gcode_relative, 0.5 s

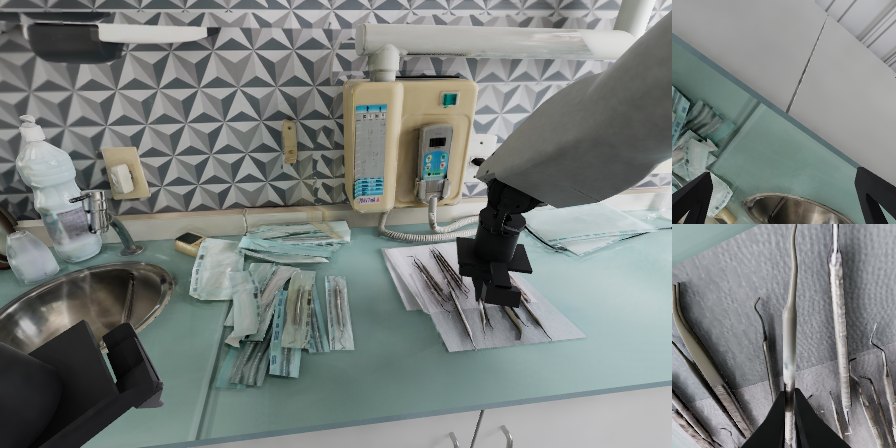R 603 -181 31, 12 -3 -99, 25 97 0, 6. L 306 251 125, 36 -5 -93, -62 73 -28, 89. Base. Camera 150 59 394, 89 1 -45, 0 -100 -1

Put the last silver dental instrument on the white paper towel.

T1 G91 G1 X0.8 Y8.9 Z-6.2 A-0.1 B-0.2 C0.9 S18.3
